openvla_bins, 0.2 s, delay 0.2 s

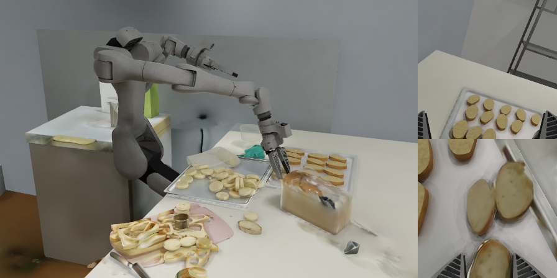R 312 140 1864, 33 94 11, -67 32 -68, 48. L 115 -306 2102, 88 44 -19, -23 4 -97, 119. Camera 803, 0 -94 -34

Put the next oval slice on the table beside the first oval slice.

127 129 130 128 129 127 71 128 128 128 128 128 128 252
